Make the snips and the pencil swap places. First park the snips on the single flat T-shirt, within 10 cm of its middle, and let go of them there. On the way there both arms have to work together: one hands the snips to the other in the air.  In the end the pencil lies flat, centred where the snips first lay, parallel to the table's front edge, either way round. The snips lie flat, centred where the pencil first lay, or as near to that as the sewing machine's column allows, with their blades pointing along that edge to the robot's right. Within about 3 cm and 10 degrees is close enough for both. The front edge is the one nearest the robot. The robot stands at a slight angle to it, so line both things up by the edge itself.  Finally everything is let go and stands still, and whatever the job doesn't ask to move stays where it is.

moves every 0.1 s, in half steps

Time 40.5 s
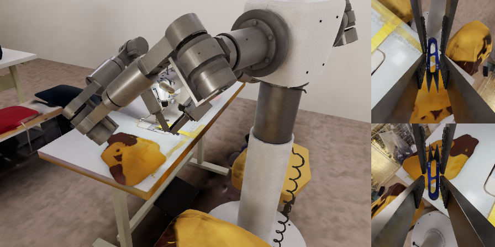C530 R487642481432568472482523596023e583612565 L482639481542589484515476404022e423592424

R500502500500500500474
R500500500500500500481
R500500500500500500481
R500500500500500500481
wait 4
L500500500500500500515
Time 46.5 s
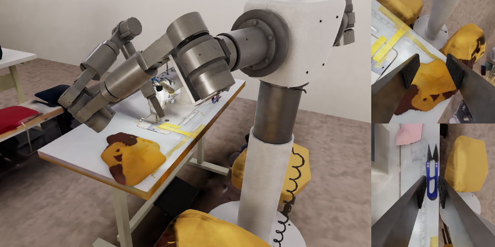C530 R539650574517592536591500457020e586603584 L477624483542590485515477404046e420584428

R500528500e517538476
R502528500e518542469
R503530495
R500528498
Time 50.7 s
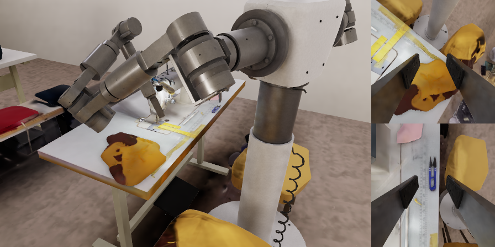C530 R539649572517592536591500458049e586610575 L477624483542590485515477404046e420584428

done
